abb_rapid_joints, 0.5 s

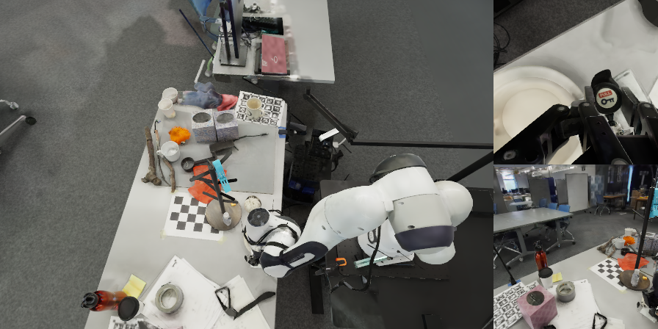R joints 15 20 -8 -135 30 148 15, 484 85 96, -8 21 -97, 55 83 13, 31. Camera 538 254 1244, 2 -46 -89, -100 -4 0
MoveAbsJ [14.9,19.6,-7.6,-134.7,29.8,148.1,14.7], vmax, fine, tool0;
g_MoveTo 30.8;

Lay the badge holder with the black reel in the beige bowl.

MoveAbsJ [8.0,18.5,-9.1,-140.2,40.7,153.1,14.2], vmax, fine, tool0;
g_MoveTo 0.3;
